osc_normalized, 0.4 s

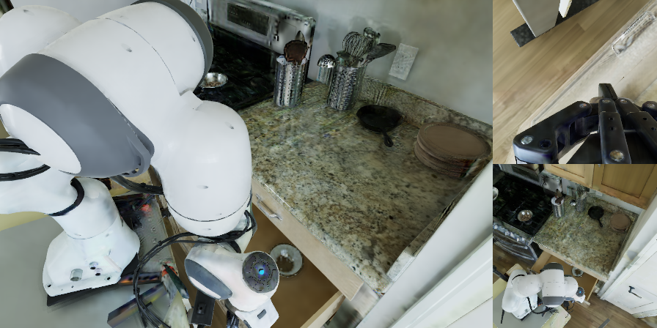R 239 -212 -204, -11 25 -96, 52 84 15, 0. Camera 160 -483 586, 31 66 -68, 91 -42 0

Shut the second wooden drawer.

[0.349, 0.081, -0.002, -0.033, -0.274, 0.032, 0.99]
